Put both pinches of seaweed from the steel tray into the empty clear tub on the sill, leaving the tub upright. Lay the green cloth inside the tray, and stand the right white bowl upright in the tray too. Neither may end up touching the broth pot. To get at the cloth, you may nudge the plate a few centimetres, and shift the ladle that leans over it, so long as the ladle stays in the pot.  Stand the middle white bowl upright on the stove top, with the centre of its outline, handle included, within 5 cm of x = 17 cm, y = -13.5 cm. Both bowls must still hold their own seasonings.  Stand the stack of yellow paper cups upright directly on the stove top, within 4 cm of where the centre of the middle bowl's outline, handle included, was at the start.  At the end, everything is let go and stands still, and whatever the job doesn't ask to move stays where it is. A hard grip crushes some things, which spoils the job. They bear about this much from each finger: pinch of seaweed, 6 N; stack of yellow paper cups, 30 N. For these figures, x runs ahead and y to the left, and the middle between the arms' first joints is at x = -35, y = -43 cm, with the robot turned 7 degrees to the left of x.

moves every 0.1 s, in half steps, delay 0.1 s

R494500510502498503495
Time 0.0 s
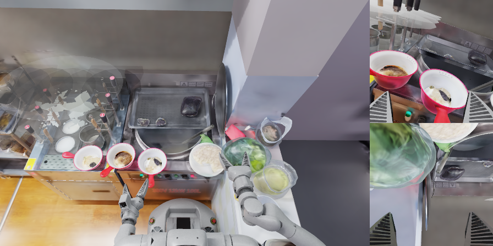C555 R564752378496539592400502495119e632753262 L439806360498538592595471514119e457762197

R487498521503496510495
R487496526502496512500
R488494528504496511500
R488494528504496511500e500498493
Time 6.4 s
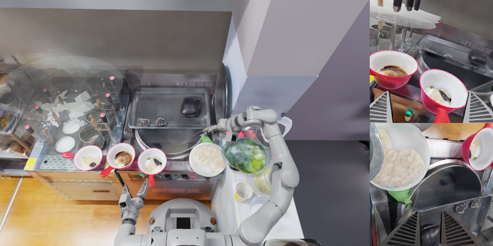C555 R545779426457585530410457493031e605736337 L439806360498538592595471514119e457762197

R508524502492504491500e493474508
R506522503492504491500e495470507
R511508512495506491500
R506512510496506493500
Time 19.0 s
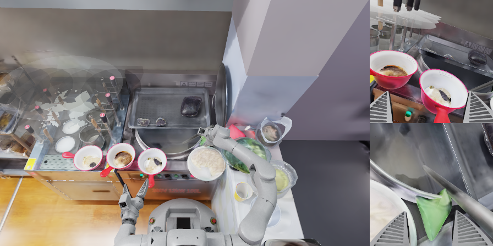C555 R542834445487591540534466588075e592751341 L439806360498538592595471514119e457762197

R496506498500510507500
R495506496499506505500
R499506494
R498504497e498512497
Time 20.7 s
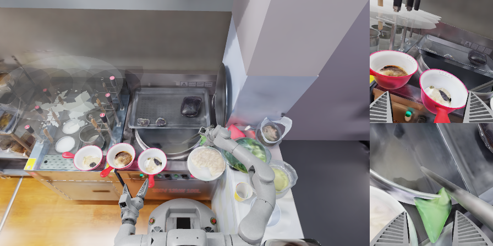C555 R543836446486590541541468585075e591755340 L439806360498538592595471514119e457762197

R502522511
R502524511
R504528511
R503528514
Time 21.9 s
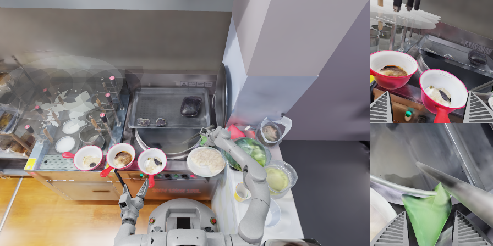C555 R545848453486590541541468585076e584759340 L439806360498538592595471514119e457762197

R499510498500500500495
R498508497500500500495
R498506497500500500490
R501504497500500500490
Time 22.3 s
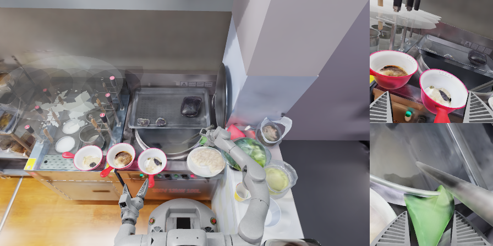C555 R545849453486590541541467585069e583760340 L439806360498538592595471514119e457762197

R502504499500500500490
R502502499500500500490
R500502500500500500490
R500502500500500500495
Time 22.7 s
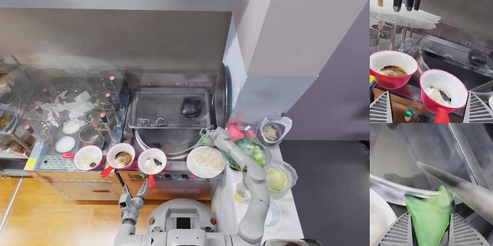C555 R545850453486590541541467585061e584760340 L439806360498538592595471514119e457762197

R500502500500500500495
R499490494500500500495
R497480490500500500505
R498472489
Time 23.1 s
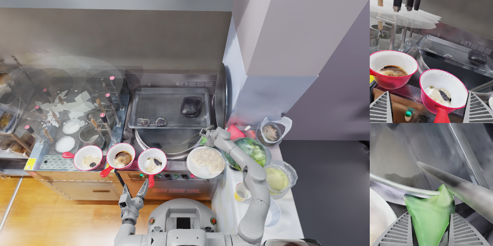C555 R545849452486590541541467585061e585760340 L439806360498538592595471514119e457762197

R498464492
R496464493
R496464493e510498497
R497462495e510498497
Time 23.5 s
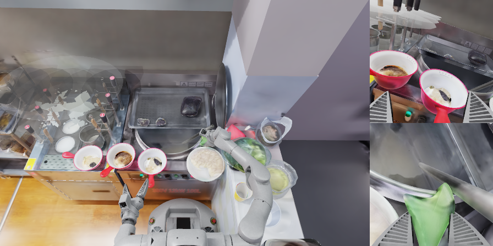C555 R544844449486590541541467585061e588758340 L439806360498538592595471514119e457762197

R499484491
R499482491
R496474489
R493470488
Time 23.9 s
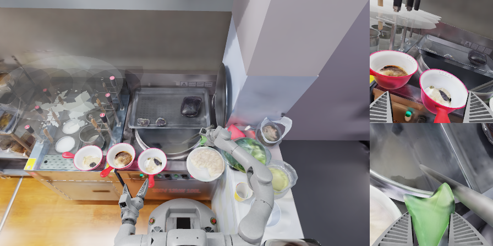C555 R544840447486590541541468585061e589758339 L439806360498538592595471514119e457762197

R494466490
R494466490
R494466490
R495470491
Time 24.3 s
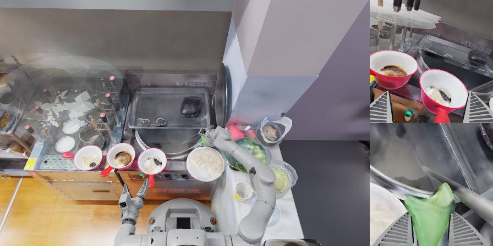C555 R542835444486590541541468585060e592757339 L439806360498538592595471514119e457762197

R493470495
R488468495
R487466494
R486464492
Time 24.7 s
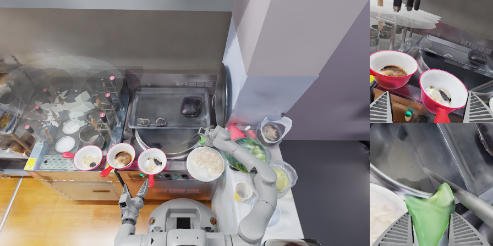C555 R541831442486590541541468585060e593755339 L439806360498538592595471514119e457762197

R486466492
R486466492
R487466494
R492474498
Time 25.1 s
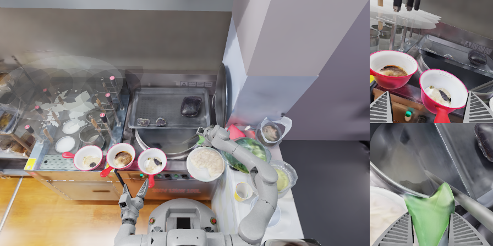C555 R538826439486590541541468585060e593753339 L439806360498538592595471514119e457762197

R497484502
R497490502
R498490504
R498490504
R497490502
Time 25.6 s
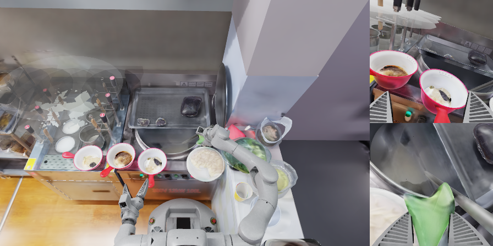C555 R538825439486590541541468585060e593753340 L439806360498538592595471514119e457762197

R498494501
hold
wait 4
R491494505504502502500
R480488509505506504500
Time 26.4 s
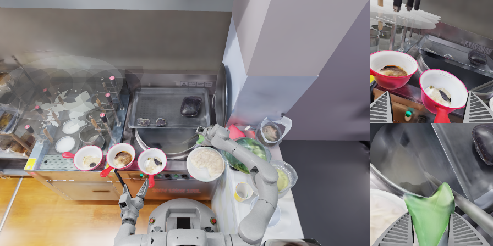C555 R537823440485590542541467585060e593753340 L439806360498538592595471514119e457762197

R476494507505506504500
R476496507505506504500
R479498507506506506500
R476498507507506505500
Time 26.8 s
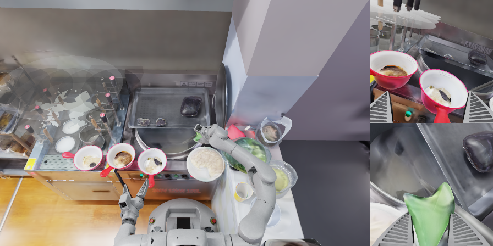C555 R533819442484587547546465581060e590755340 L439806360498538592595471514119e457762197

R476498507506506503500
R475498505505506504500
R477496508506506506500
R479498512506508506500
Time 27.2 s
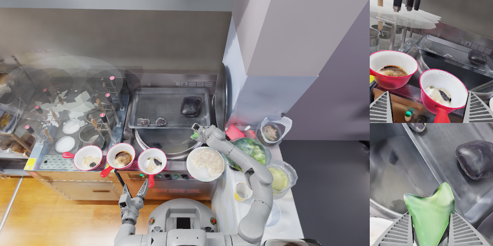C555 R528816445483584552551463577060e586758340 L439806360498538592595471514119e457762197

R481500515505508504500e483508503
R482500517505508504500e483504503
R487490526507508505500
R485492522507508505500
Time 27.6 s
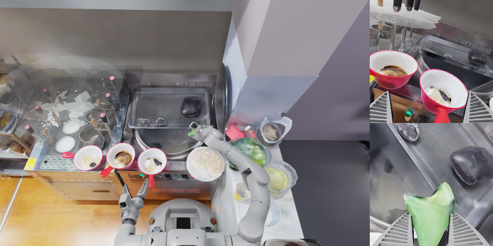C555 R524814449483581557557461573060e583760341 L439806360498538592595471514119e457762197

R490504519505508504500
R497504523505508504500
R501502530506510503500
R497500532506508503500
